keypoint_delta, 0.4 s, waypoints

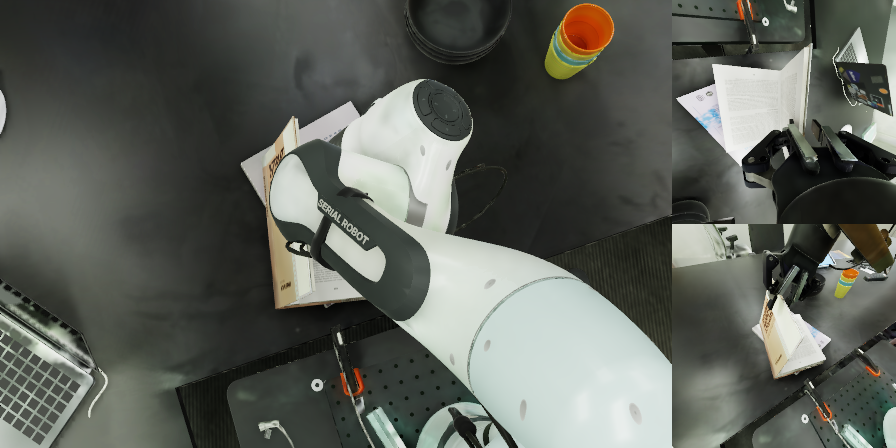R -58 974 201, -46 88 -9, -88 -47 -11, 37. Camera 1190, 0 98 18, 100 0 0

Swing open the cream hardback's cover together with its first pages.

R404490492562507499551534499
